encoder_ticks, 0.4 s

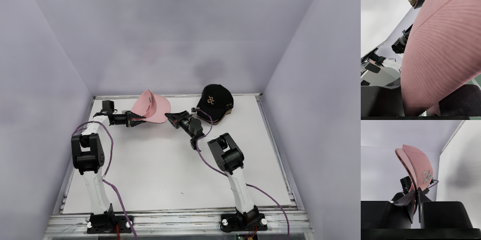R joints 28 136 78 64 -13 88, 519 47 144, 76 65 9, 10 2 -100, 7. L joints 5 129 99 -33 73 -72, 475 175 164, 21 -94 -25, 73 -2 68, 15. Camera -92 -18 985, 56 0 -83, -2 -100 -1
2362,3596,2934,2772,1903,3050,7,2104,3521,3179,1667,2883,1224,15

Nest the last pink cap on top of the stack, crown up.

2360,3596,2934,2778,1901,3049,0,2104,3521,3179,1667,2883,1225,42
